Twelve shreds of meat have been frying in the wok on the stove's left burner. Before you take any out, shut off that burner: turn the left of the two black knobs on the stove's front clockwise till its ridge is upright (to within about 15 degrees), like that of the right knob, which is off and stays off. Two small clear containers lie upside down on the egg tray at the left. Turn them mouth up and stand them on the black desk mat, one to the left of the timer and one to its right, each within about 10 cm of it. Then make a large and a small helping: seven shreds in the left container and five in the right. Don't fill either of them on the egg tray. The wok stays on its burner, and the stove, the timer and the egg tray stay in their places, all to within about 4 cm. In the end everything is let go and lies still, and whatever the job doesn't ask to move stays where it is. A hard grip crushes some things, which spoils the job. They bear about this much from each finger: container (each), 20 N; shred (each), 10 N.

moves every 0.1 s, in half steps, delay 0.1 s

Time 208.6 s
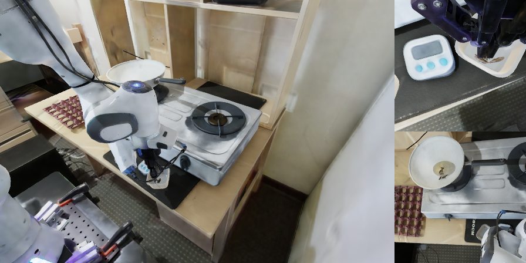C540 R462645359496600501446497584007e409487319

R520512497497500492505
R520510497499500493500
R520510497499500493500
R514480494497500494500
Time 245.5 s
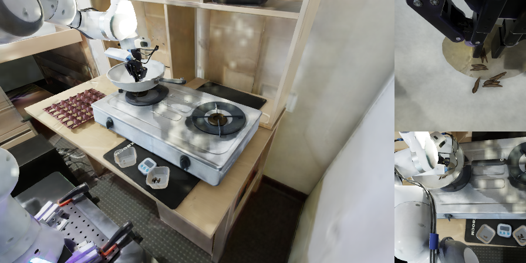C540 R428617477500600499418501557019e395520366

R504502507
R501502504
R499500504
hold
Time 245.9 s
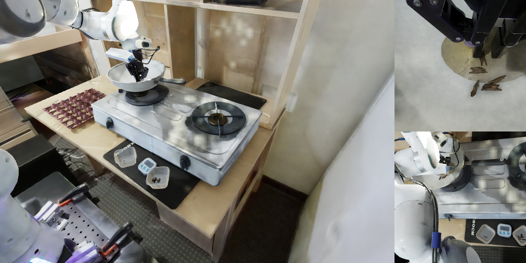C540 R429617478500600500417500556019e396520366

hold
hold
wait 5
R503502500500500500493
R501502499500500500493
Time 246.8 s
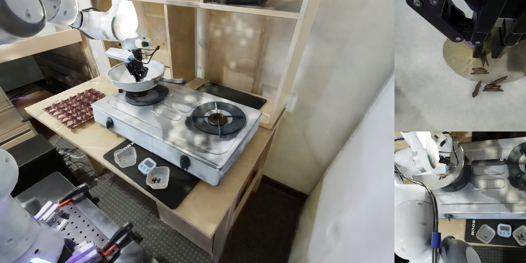C540 R429617478500600500417500555018e396520366

R501500499500500500495
hold
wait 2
R501500499500500500505
R500500500500500500505
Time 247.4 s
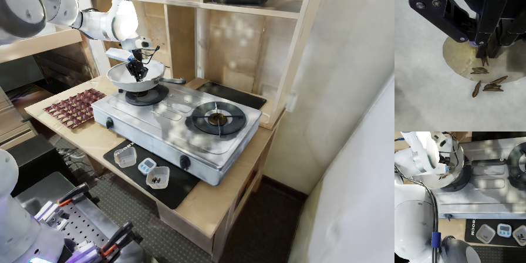C540 R429617478500600500417500555012e396520366

hold
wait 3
R500506500500496500500
R500512500499494501500
R500512500499494501500
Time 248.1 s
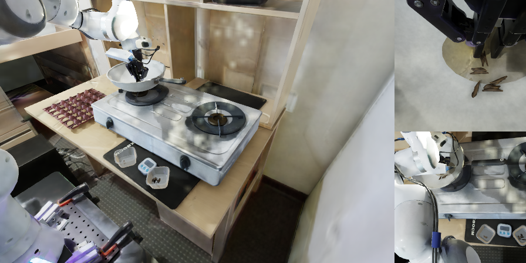C540 R429617478500600500416500555017e396520366

R501516501500492500500
R500518503500490500500
R500514506501492501500
R500510506501494501495
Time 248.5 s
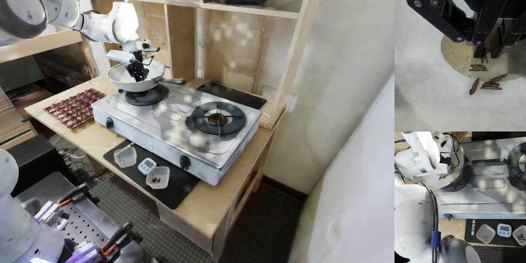C540 R429619478500600499415501552017e396521367

R500506506501496501495
R499502504
R497500506
R497500506
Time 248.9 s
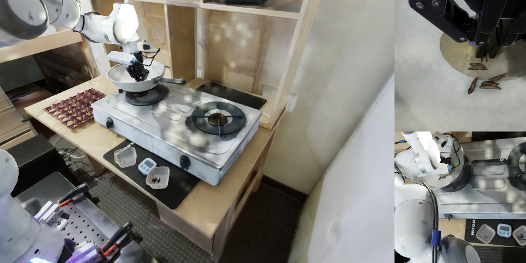C540 R429620478500600499414501550012e396521367

R497500506
R499502504
hold
hold
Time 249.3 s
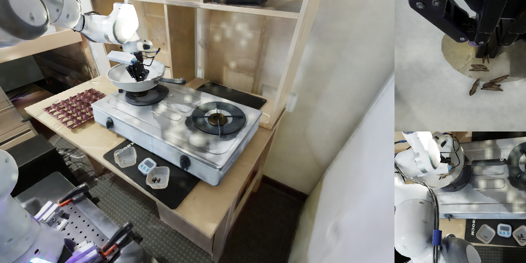C540 R429620478500600499413500550012e397521367

R500502500500500500495
R499500499500500500495
hold
hold
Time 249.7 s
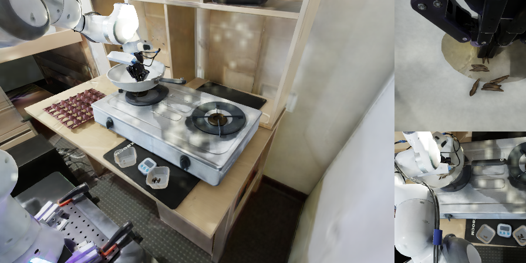C540 R429620478499600500413500550007e397521367

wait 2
R500476500
R500454500
R500424497
R500400492
R500388483
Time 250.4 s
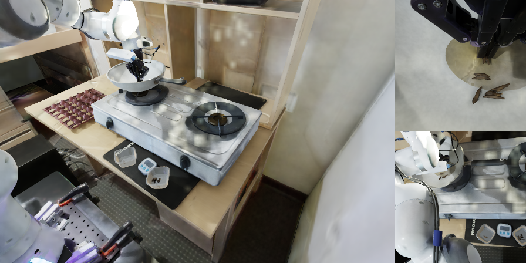C540 R429615481500600502413499549007e397521367

R500388480
R500406477494504500500
R500424477494504500500
R502450479493504499500
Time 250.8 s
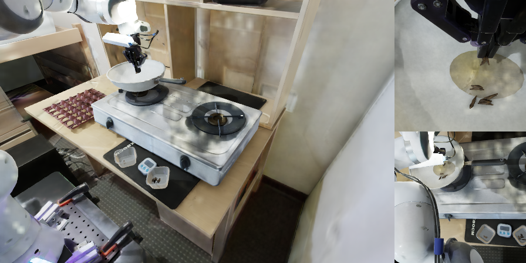C540 R429600481499600503413498549007e397517364

R500466480493504499500
R500480480493504499500
R500486480493506499500
R500490480493506499500
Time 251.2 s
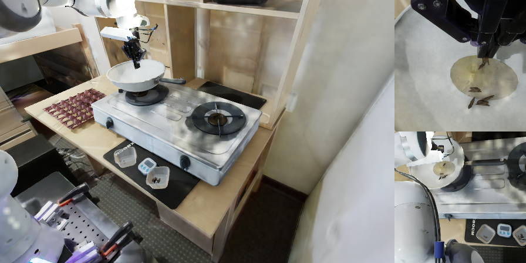C540 R429596481499600503412498548007e397516364

R500490480494506500500
R500490480494506500500
R500490480494506500500
R500490483494504500500
R499490487
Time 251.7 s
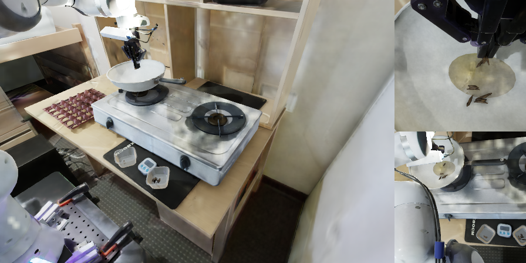C540 R429596479499600501413499549007e398516363

R497494494
R497498497
hold
hold
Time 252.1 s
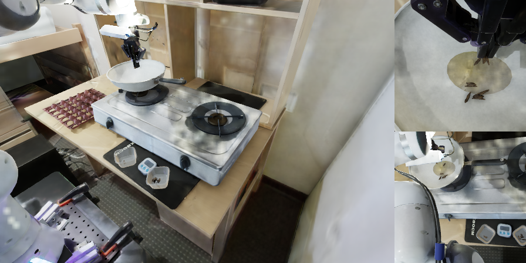C540 R429594478499600500413499550007e398515363

hold
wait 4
R502498467500496500500
R500494435500492500500
R498488393500486500500
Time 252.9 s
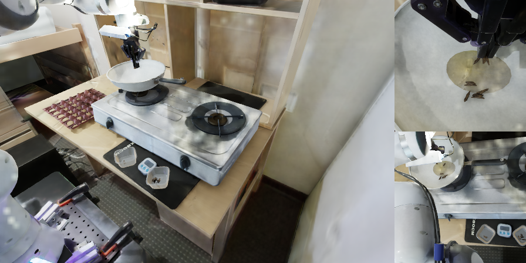C540 R430595477500600499413501550007e397514362

R494480360504480501500
R489482336506474503500
R485488320506470506500
R483508315506470506500
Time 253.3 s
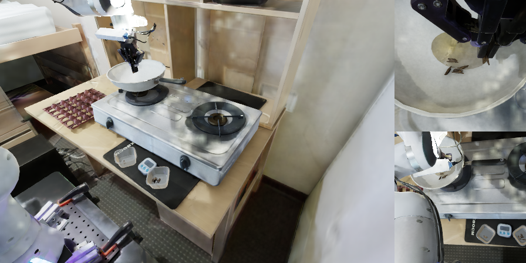C540 R431593461502600497410503544007e396502350

R481526316507470504500
R480548326507472504500
R480562334508474503500
R481574344510474504500
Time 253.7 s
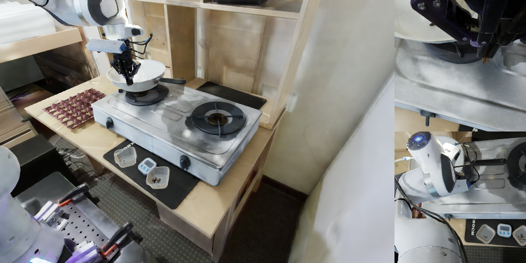C540 R431596439501600495406503535007e397491333

R484578353510476504500
R485580360511476503500
R489578364510478501500
R492580373510478501500
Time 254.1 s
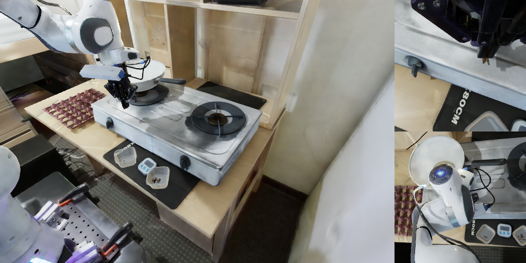C540 R430611413501600495403502525007e399486318

R495582381511480503500
R498580398511480503500
R500578412510482501500
R503570432511484500500
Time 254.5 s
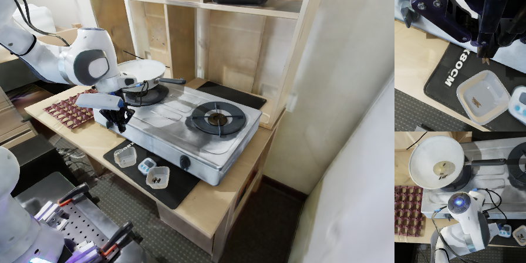C540 R429625395500600495402500518007e400484312

R504564448510486499500
R509554463510488499500
R513548473507490499500
R516538487507492499500
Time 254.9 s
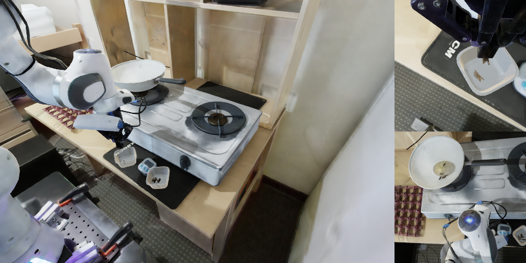C540 R427635385499600497401500512007e401484312

R516528496507494499500
R517516506507496499500
R517508509507498499500
R515504513507498499500
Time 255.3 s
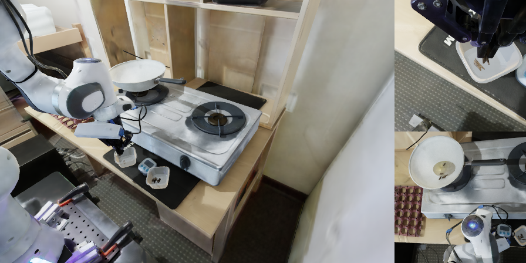C540 R427639382500600497400500509007e401485315

R515500513507498499500
R515500513506498500500
R515500513506500500500
R513500510
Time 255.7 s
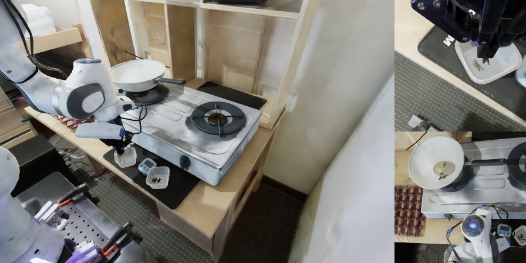C540 R428639382500600498400500509007e401485315

R510502507
R506502506
R500500506
R499500504
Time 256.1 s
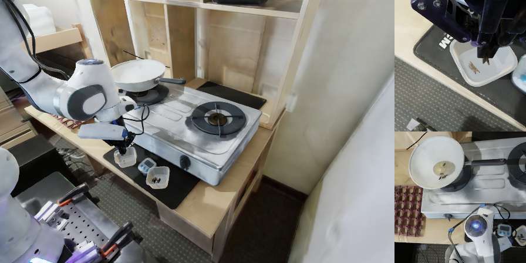C540 R429639383500600500400500509007e401485316

R499498504
hold
hold
hold
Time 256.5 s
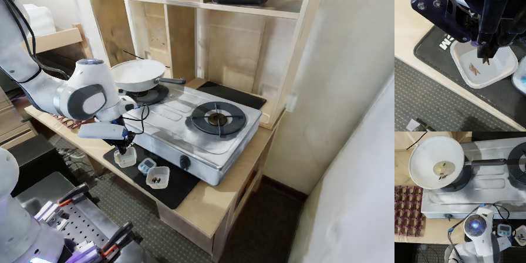C540 R429639384500600500400500509007e401485317

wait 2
R499514499
R497528497
R499536499
R500542500
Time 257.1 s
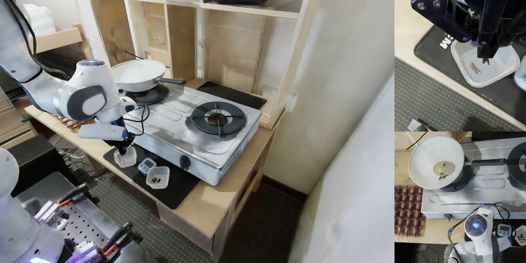C540 R429641383499600499401499510007e401486318

R503538503
R504530504
R504518504
R507510504
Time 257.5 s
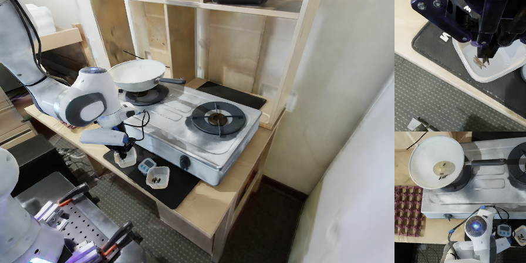C540 R428646383499600499401499510007e399488325

R506502503503496497505
R506500503504498499505
R504498501
R504498501
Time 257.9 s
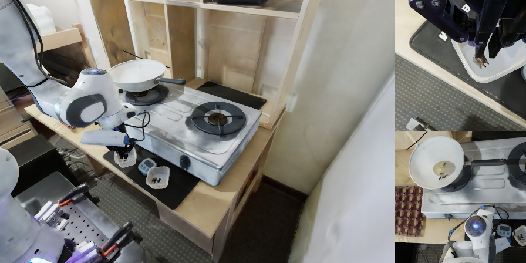C540 R429647383500600499400500510012e399488326

R501470499
R499440496
R497394506500496500500
R489356514500496503500
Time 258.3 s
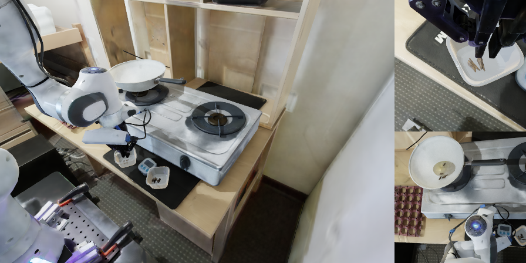C540 R431644384501600499400501508012e400487323

R483340545501494504500
R486340571501492504500
R490358592500490503516
R491378607497488500516
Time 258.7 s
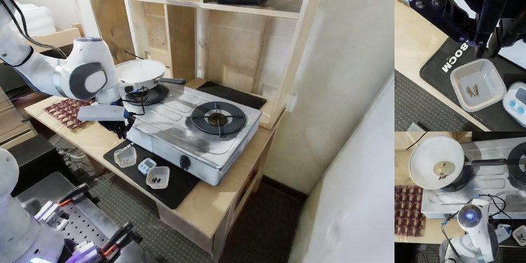C540 R430624392499600502400499503014e401484307

R492400620494486497514
R492412629493484499505
R495422637492484500500
R499428641490484499500
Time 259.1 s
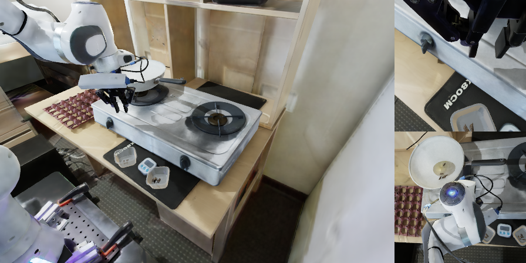C540 R429609407500600504400500497029e401484306

R502438647490484499500
R505446653490482499500
R508460658490482499500
R511470664490480499500
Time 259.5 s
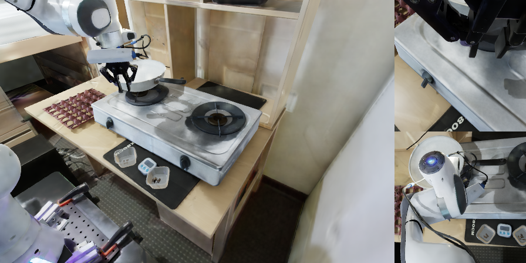C540 R429597431499600504401500488029e398487321

R513488667490480499500
R518500671492480497500
R522516670492482497500
R523524668492482497500
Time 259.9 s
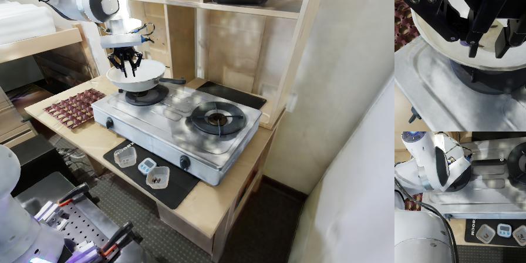C540 R429593451499600503402500479029e395493338

R523540651492482497500
R522552636492484497500
R519564605493488499500
R515570581494490497500
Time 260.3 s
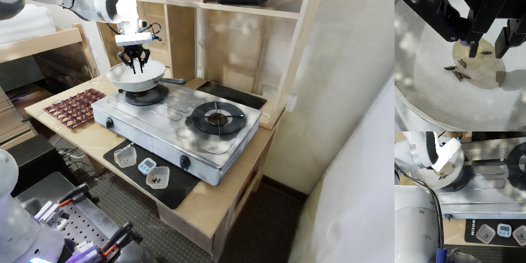C540 R432600474499600502405500469029e397511359

R511566554496494499500
R504556535496496499500
R501538521
R499524513
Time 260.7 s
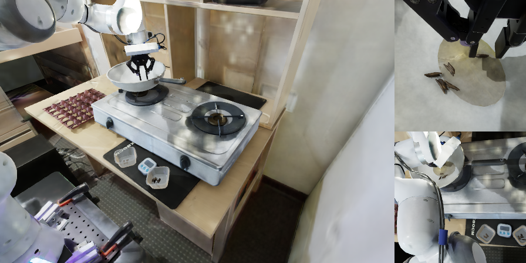C540 R434613481499600500406499466029e400523368

R499508510
R497500508
R499496510
R499496510
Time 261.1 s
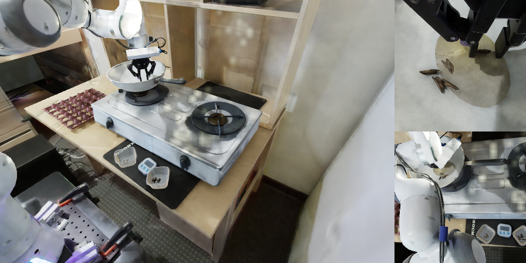C540 R434617482499600499406499466029e400526369

R499496510
R500498508
R500498508
R499498510
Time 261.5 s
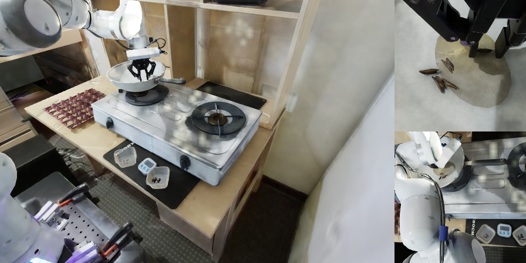C540 R434617482499600499406499466029e400526370

R497496508
R497496508
R499494507
R499492507
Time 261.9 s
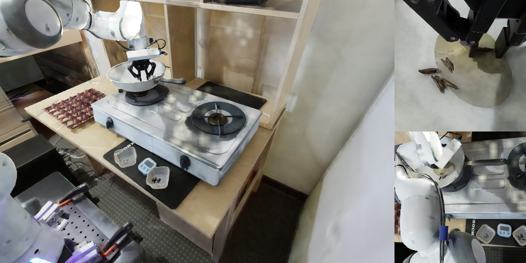C540 R434618482499600499406499466029e400527370

R499492507
R499492507
R499492507
R499494504
R500496503
hold
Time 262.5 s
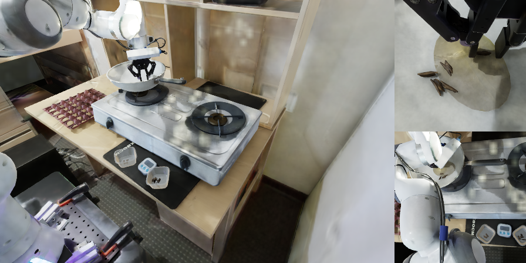C540 R434617483499600500406499466029e400527370

hold
hold
R499502499499500499493
R500500497499500499493
R500500497499500499495
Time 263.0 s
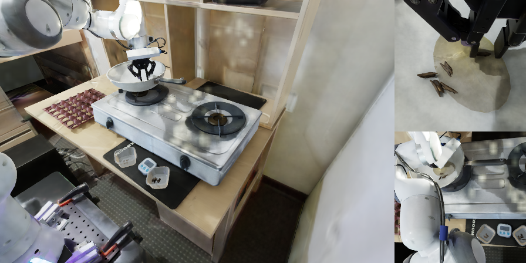C540 R434617483499600500406499465024e400527370

hold
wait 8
R500500497500500500506
R500500497500500500506
R500500497500500500506
